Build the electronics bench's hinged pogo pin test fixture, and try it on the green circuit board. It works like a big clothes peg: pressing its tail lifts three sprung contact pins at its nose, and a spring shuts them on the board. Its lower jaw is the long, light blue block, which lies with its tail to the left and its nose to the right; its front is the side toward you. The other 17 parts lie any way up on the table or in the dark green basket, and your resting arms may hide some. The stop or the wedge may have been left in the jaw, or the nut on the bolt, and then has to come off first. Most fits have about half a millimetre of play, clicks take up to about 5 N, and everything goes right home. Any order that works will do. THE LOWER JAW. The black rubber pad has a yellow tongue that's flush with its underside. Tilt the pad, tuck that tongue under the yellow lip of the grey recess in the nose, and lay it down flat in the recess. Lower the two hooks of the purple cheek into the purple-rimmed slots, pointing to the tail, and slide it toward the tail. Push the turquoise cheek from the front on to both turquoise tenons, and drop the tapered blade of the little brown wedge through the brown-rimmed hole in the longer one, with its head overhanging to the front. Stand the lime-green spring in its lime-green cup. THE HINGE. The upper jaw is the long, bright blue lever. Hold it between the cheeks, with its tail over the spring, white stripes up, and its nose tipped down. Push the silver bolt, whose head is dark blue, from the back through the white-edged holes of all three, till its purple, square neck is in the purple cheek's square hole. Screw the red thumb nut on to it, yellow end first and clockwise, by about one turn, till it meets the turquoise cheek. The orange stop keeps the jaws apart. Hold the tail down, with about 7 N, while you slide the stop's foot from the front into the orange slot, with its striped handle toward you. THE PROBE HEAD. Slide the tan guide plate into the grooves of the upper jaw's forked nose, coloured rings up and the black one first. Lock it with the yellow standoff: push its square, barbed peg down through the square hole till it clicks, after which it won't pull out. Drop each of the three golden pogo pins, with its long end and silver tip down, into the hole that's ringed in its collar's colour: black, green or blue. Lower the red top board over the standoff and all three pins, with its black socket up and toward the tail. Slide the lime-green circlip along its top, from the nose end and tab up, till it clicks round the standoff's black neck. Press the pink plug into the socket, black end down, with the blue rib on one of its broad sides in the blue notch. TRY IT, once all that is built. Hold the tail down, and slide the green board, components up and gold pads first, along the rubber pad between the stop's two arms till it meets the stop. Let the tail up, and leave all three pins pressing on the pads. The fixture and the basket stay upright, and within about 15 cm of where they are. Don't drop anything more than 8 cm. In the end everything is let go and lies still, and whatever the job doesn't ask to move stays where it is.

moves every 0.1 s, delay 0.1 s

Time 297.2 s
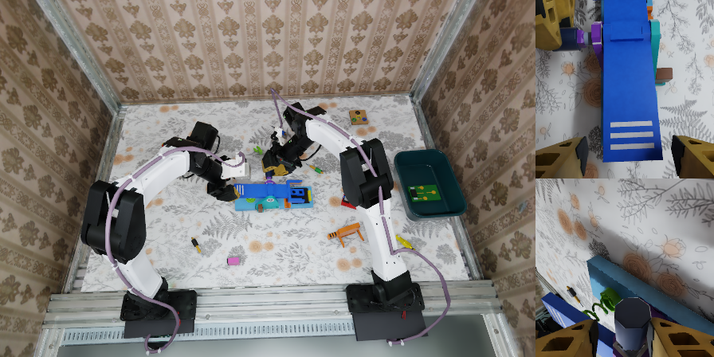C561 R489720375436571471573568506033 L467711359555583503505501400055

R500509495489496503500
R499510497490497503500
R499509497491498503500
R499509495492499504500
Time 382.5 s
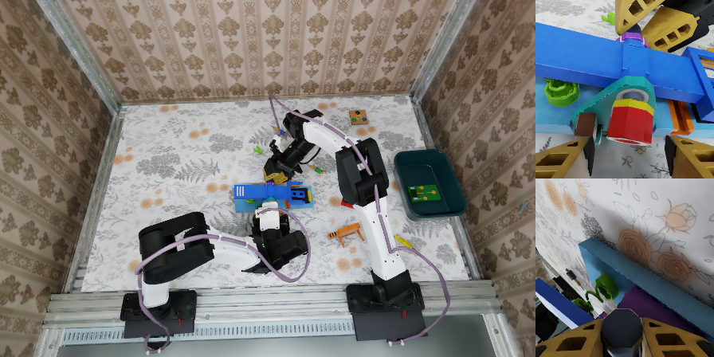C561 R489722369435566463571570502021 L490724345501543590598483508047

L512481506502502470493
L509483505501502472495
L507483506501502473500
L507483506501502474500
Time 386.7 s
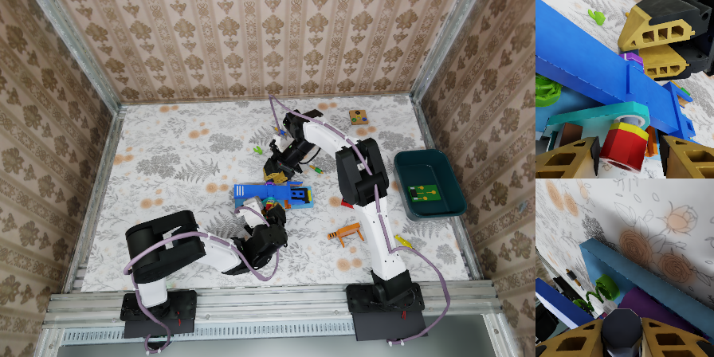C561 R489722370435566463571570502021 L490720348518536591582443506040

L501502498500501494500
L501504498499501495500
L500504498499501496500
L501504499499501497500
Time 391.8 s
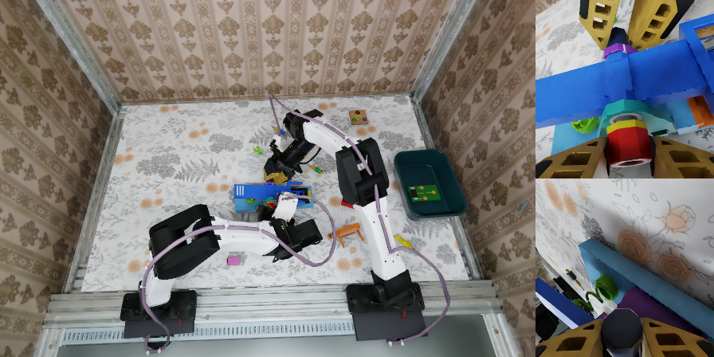C561 R489722370435566463571570501021 L490721348480551584590544495025

L487495497500501531490
L488495497500501530490
L488494497500501530490
L488494497500501529490
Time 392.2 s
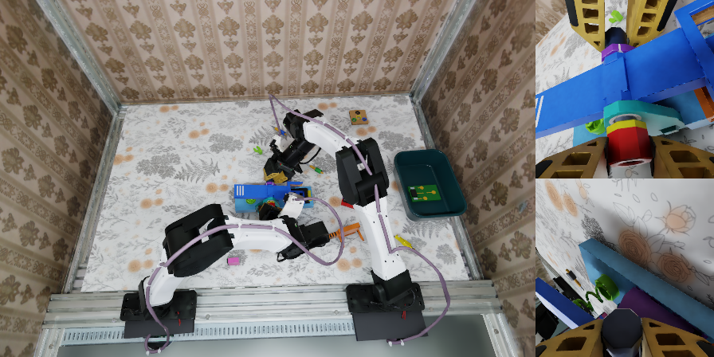C561 R489722370435566463571570502021 L490721348470547583579562494025

L491494497500501526490
L494495498500501523490
L495495498500501523490
L496495498501501523490
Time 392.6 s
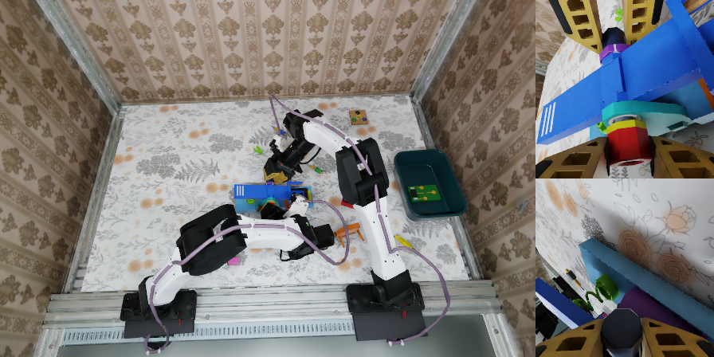C561 R489722370435566463571570502021 L489721348462543582567574492025

L498497499501501520490
L500498499502501516490
L500498499502501511490
L500498499502501508490
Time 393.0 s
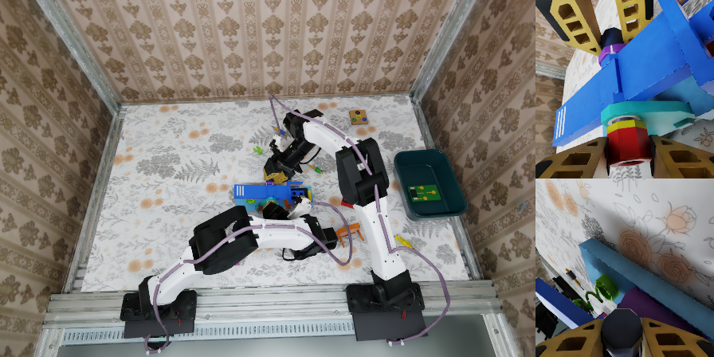C561 R489722370435566463571571502021 L489721348457537582556583492025

L500498499501501506490
L500498499501501505490
L500498499501501505490
L500498499501501505490
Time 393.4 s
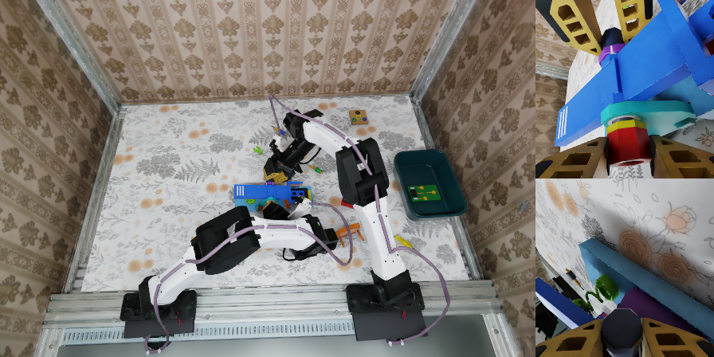C561 R489722370435566463571571502021 L489721348456537582555583492025

L500498499501501505490
L500499499501501504490
hold
hold
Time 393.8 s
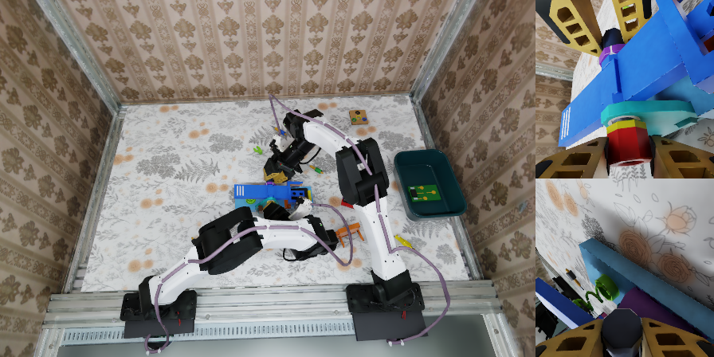C561 R489722370435566463571571502021 L489721348455534582552585493025

hold
hold
L500499500500500500523
L500500500500500500523
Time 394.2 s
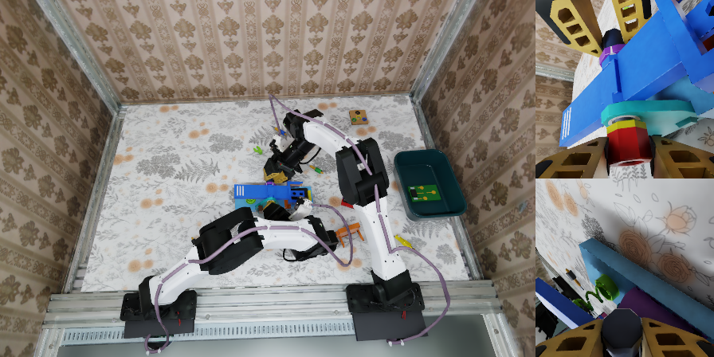C561 R489722370435566463571571502021 L490721348455534583552585493031

L499500500500499500517
L498499502
L502502502501499493500
L505504501501499487500
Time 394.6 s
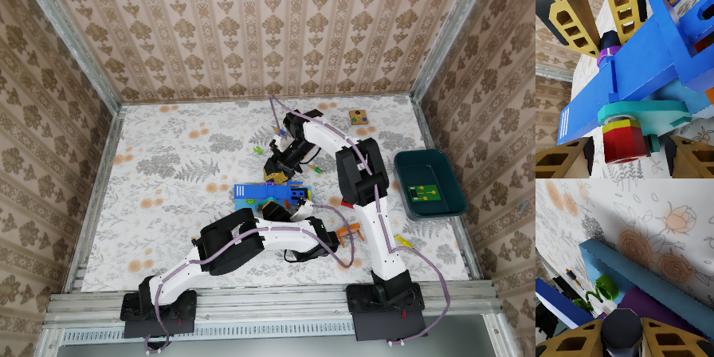C561 R489722370435566463571570502021 L490721348456534583553585493047

L506504500502499482500
L505501499502499480500
L506495499502499477500
L507494498501499475500
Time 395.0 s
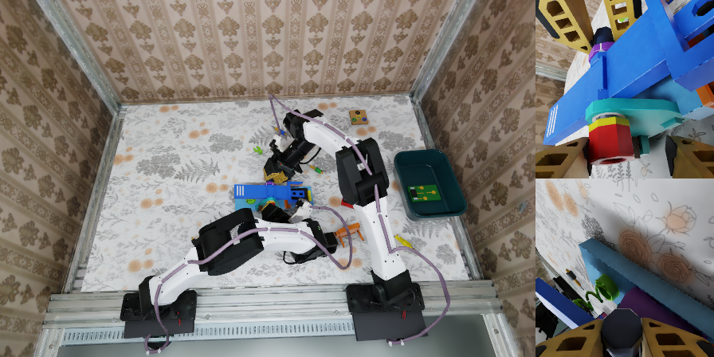C561 R489722370435566463571570502021 L490724347460536584562578496048

L508493498500500474500
L509492498501500474500
L510490499501500474500
L510489500502501475500
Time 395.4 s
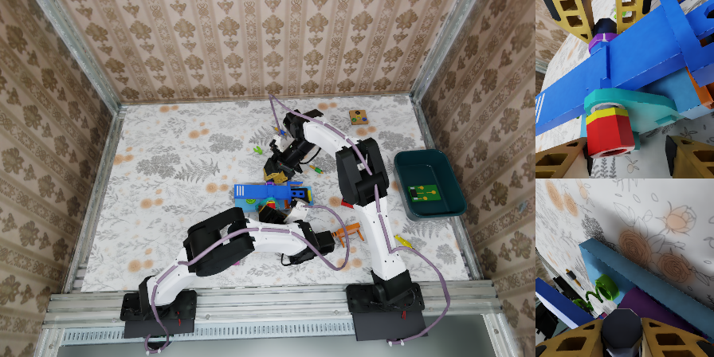C561 R489722370435566463571570502021 L490724347465542584574568497048

L510488500502501475500
L510487501503501475500
L511487502503501474500
L510487502503500474500
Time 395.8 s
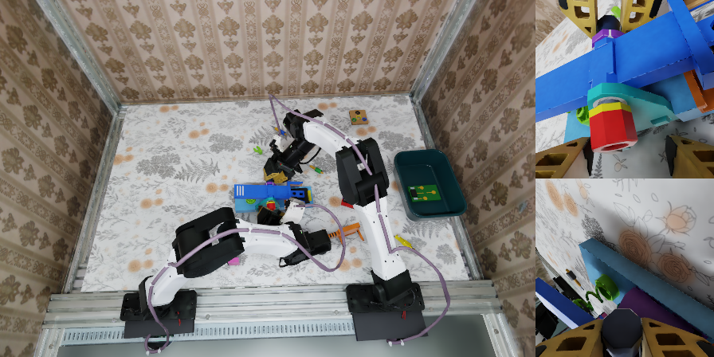C561 R489722370435566463571570502021 L490725346472545585584554499048

L510486503503500474500
L510485503503500474500
L509485504503500473500
L509484504503500472500
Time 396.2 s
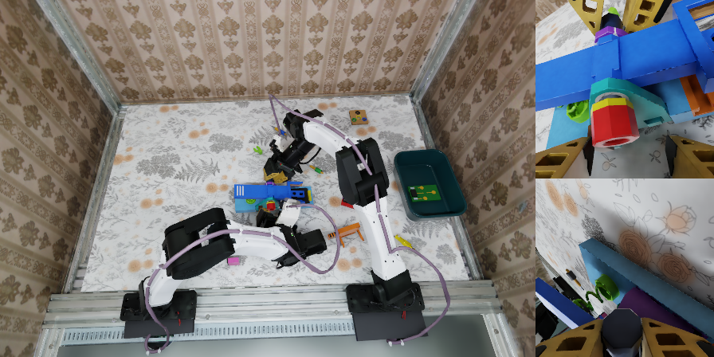C561 R489722370435566463571570502021 L490725345479547586591541500048

L510484505503499471500
L511483505504499471500
L511483505504499470500
L509483505504499470500
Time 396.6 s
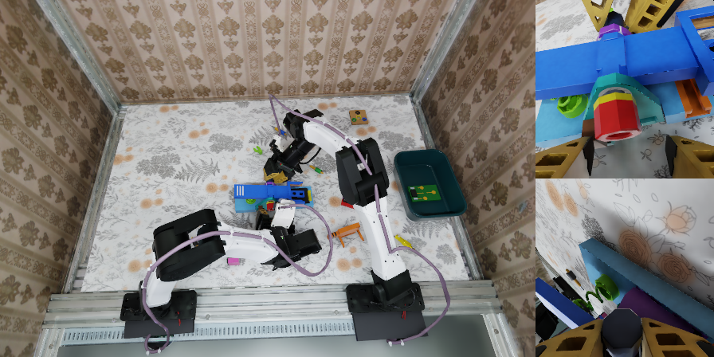C561 R489722370435566463571570502021 L491725345488548587597523501048

L510481506504499470500
L510480507504498469500
L510479508504498469500
L509480508504498469500
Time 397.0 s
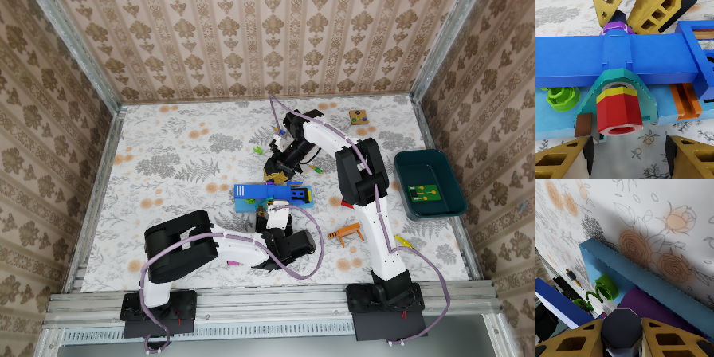C561 R489722370435566463571570502021 L491725344495548587600508502048

L509479508504498469500
L509479508504498469500
L509477508504499469500
L509477508504499469500
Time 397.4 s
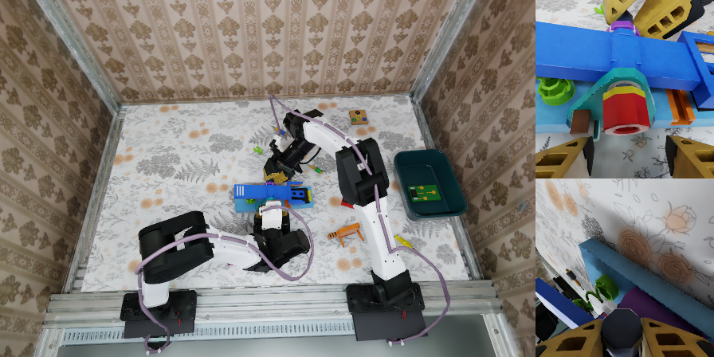C561 R489722370435566463571570502021 L491725345501547588599490504048

L509476509504499468492
L509475509504499468492
L507477508504499470495
L505477507504498472500
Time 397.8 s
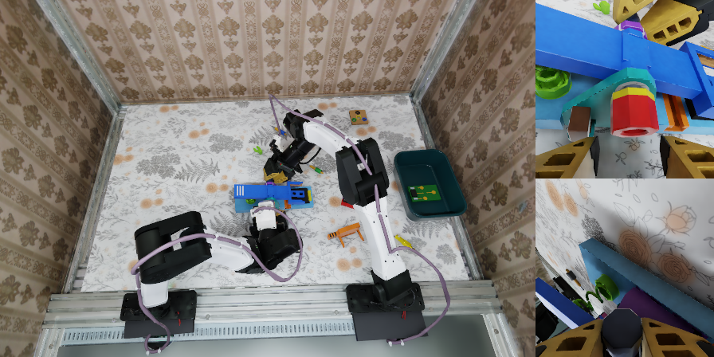C561 R489722370435566463571570502021 L491726345508545589596474505040

L505478508504499473500
L505478508503499473500
L504479509503499475500
L503480509503499478500
